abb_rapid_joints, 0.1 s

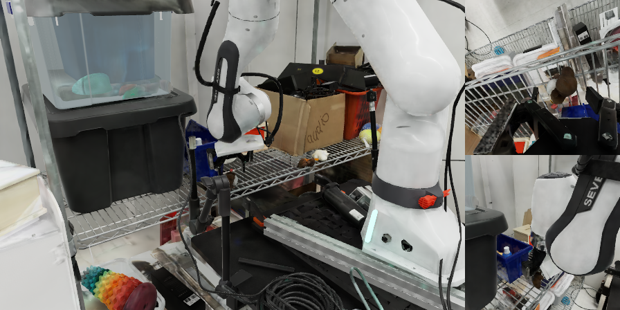R joints 36 38 -24 -130 5 176 29, 564 54 55, 23 -18 -96, 31 95 -10, 73. Camera -428 650 569, 80 -48 -37, -52 -85 -1
MoveAbsJ [35.6,38.3,-24.4,-130.2,5.5,175.8,29.1], vmax, fine, tool0;
g_MoveTo 73.5;

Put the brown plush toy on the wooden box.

MoveAbsJ [33.8,42.9,-23.2,-126.1,6.0,176.9,29.3], vmax, fine, tool0;
g_MoveTo 72.8;
